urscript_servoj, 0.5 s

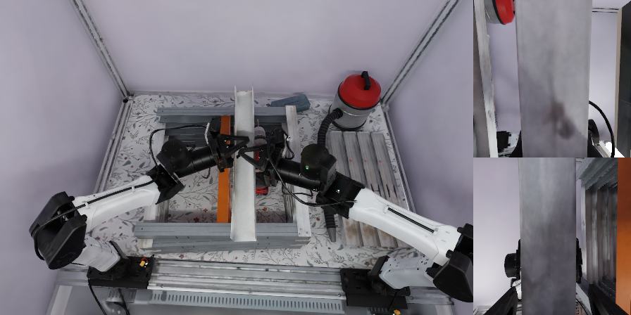R joints 53 84 66 9 -16 84, 242 14 334, 34 93 -16, 2 -18 -98, 71. L joints -44 88 54 42 25 -96, 287 17 337, 35 -93 12, -1 13 99, 33. Camera -99 15 955, 49 3 -87, 5 -100 -1
servoj([0.9291, 1.4675, 1.1532, 0.1499, -0.2863, 1.4578]) # right
rq_move(61) # right
servoj([-0.7709, 1.5440, 0.9507, 0.7258, 0.4276, -1.6733]) # left
rq_move(166) # left

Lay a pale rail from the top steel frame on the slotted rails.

servoj([0.9292, 1.4689, 1.1578, 0.1426, -0.2860, 1.4534]) # right
rq_move(230) # right
servoj([-0.7712, 1.5440, 0.9507, 0.7205, 0.4276, -1.6693]) # left
rq_move(230) # left
